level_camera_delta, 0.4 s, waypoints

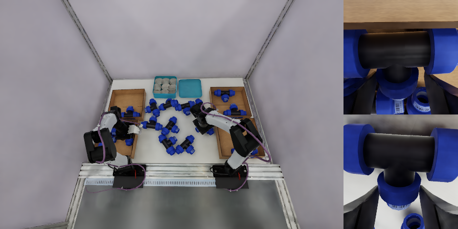R 143 946 426, 18 95 25, 53 12 -84, 55. L -363 942 389, 17 99 -3, -6 -2 -100, 63. Camera 981, -4 87 49, 100 5 0

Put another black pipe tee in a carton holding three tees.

R509446496499502497459 L507433500500499500499
